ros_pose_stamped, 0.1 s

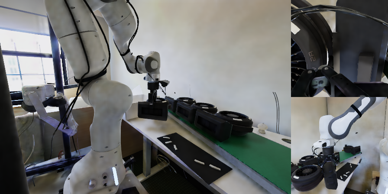R 350 208 165, 2 1 -100, -73 -69 -2, 78. Camera -75 -438 381, 48 85 -20, 87 -49 1
pose: {position: {x: 0.3498, y: 0.2079, z: 0.1646}, orientation: {x: -0.918, y: 0.395, z: -0.007, w: 0.008}}
gripper: {position: 0.0779}

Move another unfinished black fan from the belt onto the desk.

pose: {position: {x: 0.3616, y: 0.2170, z: 0.1292}, orientation: {x: -0.923, y: 0.384, z: -0.013, w: 0.015}}
gripper: {position: 0.0647}
